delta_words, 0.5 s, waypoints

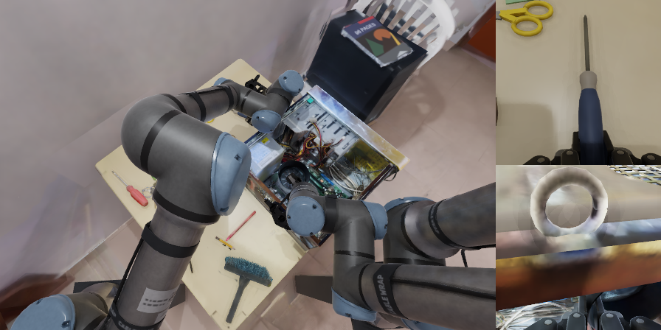R 199 765 256, 23 84 49, -68 -22 70, 10. L 31 865 576, -37 91 20, 48 0 88, 22. Camera 886, 3 92 39, 100 -3 0

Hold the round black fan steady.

R close 6 L right 1 down 3 near 1 tipaway 0 close 18
